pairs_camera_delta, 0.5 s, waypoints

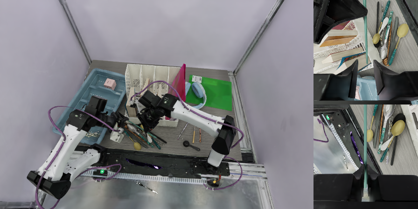R -55 128 825, -52 47 71, 52 -49 70, 5. L -157 90 817, 74 27 61, -46 87 17, 33. Camera 978, 2 -51 -86

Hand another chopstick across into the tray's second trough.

R: position x=+0 y=+0 z=+0 rotation rx=+0.1 ry=-0.1 rz=+0.1 grip=-5 | L: position x=+41 y=+17 z=+39 rotation rx=+0.1 ry=-0.3 rz=-0.3 grip=+1
